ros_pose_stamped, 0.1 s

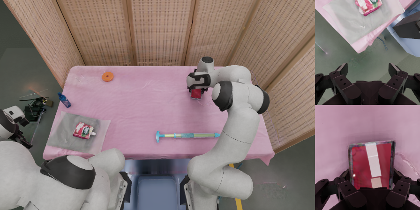R 647 -265 11, 0 1 -100, -12 -99 -1, 77. L 132 616 291, 0 0 -100, -65 -76 0, 85. Camera -147 2 1131, 51 1 -86, 4 -100 2
right_pose: {position: {x: 0.6471, y: -0.2649, z: 0.0109}, orientation: {x: -0.998, y: 0.061, z: 0.000, w: 0.004}}
right_gripper: {position: 0.0774}
left_pose: {position: {x: 0.1322, y: 0.6161, z: 0.2906}, orientation: {x: -0.939, y: 0.344, z: 0.001, w: 0.000}}
left_gripper: {position: 0.0847}

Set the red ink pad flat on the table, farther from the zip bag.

right_pose: {position: {x: 0.6462, y: -0.2654, z: 0.0118}, orientation: {x: -0.998, y: 0.063, z: 0.000, w: 0.003}}
right_gripper: {position: 0.0423}
left_pose: {position: {x: 0.1323, y: 0.6163, z: 0.2906}, orientation: {x: -0.939, y: 0.344, z: 0.001, w: 0.000}}
left_gripper: {position: 0.0849}
